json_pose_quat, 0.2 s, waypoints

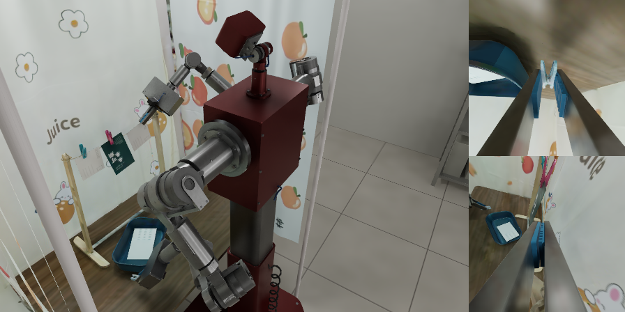R 536 -44 459, 27 72 -63, 94 -6 34, 1. L 269 303 74, 57 22 -79, -40 91 -4, 15. Camera -437 756 1142, 46 -68 -58, -83 -56 0
{"right": {"position": [0.536, -0.044, 0.459], "rotation": [0.158, -0.609, -0.668, -0.397], "gripper": 0.001}, "left": {"position": [0.269, 0.303, 0.074], "rotation": [0.318, -0.202, 0.925, 0.047], "gripper": 0.015}}

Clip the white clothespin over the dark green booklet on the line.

{"right": {"position": [0.536, -0.044, 0.460], "rotation": [0.158, -0.609, -0.668, -0.396], "gripper": 0.000}, "left": {"position": [0.327, 0.318, 0.089], "rotation": [0.298, -0.376, 0.877, 0.001], "gripper": 0.010}}
